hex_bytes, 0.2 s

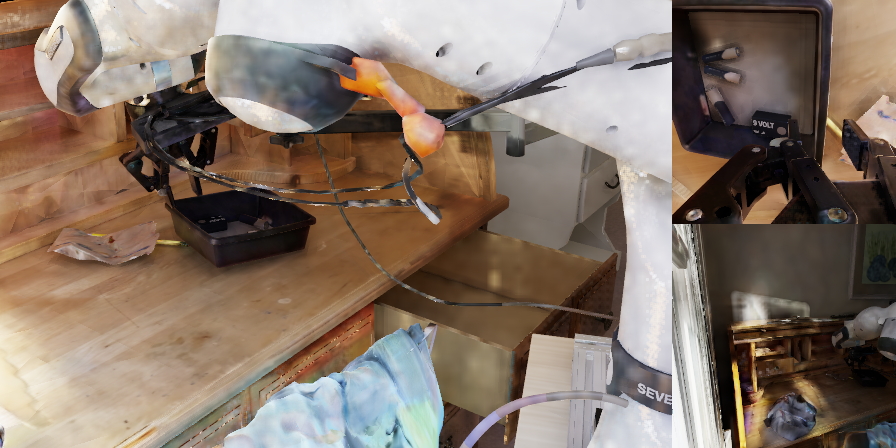R -214 434 1090, 11 95 29, -82 25 -51, 38. Camera 715, 0 40 91, 100 0 0

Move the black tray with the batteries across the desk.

7EA7F88417F5808811913
